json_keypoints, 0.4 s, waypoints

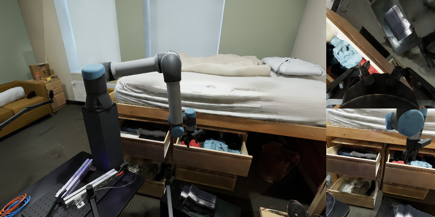R 406 -465 -379, 14 -8 -99, -82 54 -16, 70. Camera -632 -750 413, 80 42 -42, 46 -89 0
{"arm": {"points": [388.8, -455.4, -260.3, 442.7, -489.7, -371.3, 368.7, -441.3, -386.0]}}

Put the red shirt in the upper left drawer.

{"arm": {"points": [522.4, -416.0, -275.1, 566.2, -464.2, -385.5, 506.6, -398.9, -401.1]}}
